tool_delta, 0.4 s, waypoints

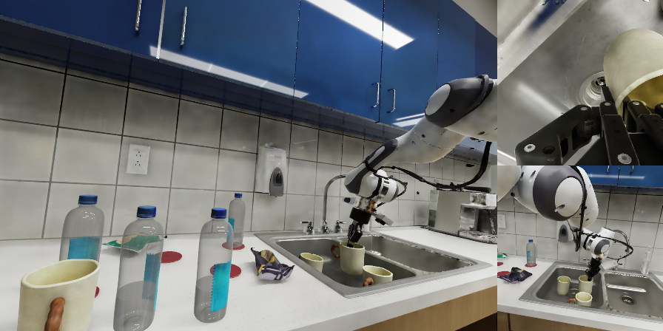R 453 255 878, -25 96 7, -28 -1 -96, 9. Camera 271, -1 -6 100, 100 -8 0

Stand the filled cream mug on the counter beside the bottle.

R479498431501500500491
